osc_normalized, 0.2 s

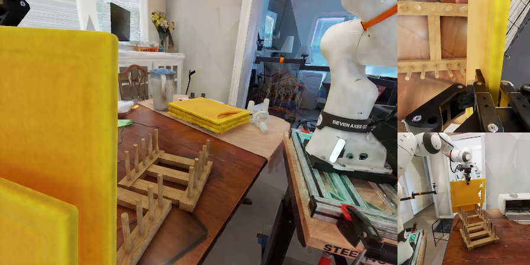R 546 540 384, -1 19 -98, 0 98 19, 13. Camera 258 657 420, 25 -88 -41, -95 -30 7

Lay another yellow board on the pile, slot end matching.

[0.001, -0.003, 0.002, 0.000, 0.000, 0.000, 0.99]
